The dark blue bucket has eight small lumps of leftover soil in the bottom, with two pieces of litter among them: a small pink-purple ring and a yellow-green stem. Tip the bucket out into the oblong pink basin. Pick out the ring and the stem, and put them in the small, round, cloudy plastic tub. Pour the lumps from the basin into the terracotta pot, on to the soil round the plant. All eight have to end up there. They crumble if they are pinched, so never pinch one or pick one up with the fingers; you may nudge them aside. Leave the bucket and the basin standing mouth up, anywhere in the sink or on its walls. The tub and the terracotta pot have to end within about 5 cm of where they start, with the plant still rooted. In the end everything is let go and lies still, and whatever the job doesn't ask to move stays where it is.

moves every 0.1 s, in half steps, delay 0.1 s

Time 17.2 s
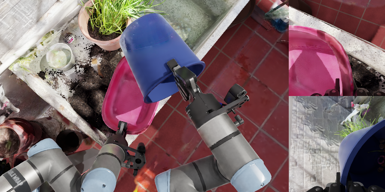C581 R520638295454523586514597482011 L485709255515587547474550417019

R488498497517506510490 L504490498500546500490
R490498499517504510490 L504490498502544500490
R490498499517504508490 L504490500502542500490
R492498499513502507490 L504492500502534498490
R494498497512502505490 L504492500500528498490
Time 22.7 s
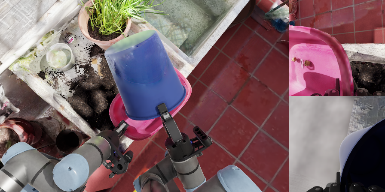C581 R515654270462452579483588544011 L486705255534587537441550437019

R527510507508500505490
R523508508506500503490
R525508512506500503490
R525506514
R525506514
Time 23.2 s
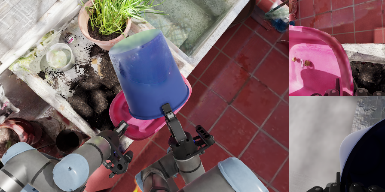C581 R518655271463449577481586548011 L486705255534587537441550437019

R525506514504500502490
R523506512
R521506512504500502490
R519506510
R519506508506500503490
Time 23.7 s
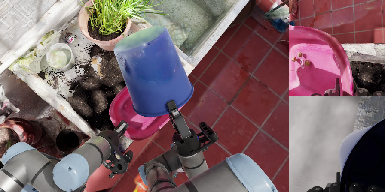C581 R522656273463447576480585549011 L486705255534587537441550437019

R518508504506500503490
R516508502508500503490
R514508499508500503490
R514508499506500503490
R512508499506500503490
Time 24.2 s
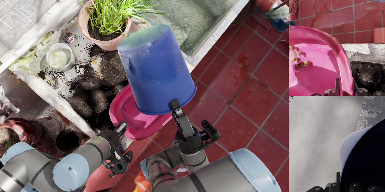C581 R524656273464444575479583552011 L486705255534587537441550437019

R510508499
R508506499
R506506497504500502490
R506506497
R507506495504500502490
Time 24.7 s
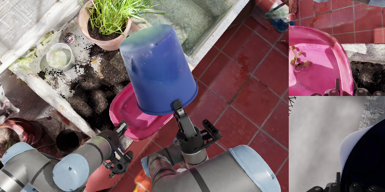C581 R526657273465442573478581554011 L486705255534587537441550437019

R507508495506500503490
R505508494
R505508494
R505506494504500502490
R505506494504500502490
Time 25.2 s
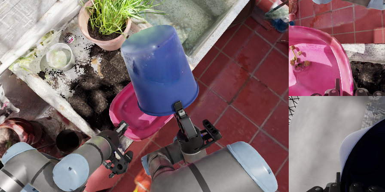C581 R527658272465440572477580556011 L486705255534587537441550437019

R507506495506500503490
R506506497
R504506496
R504506498
R502504498
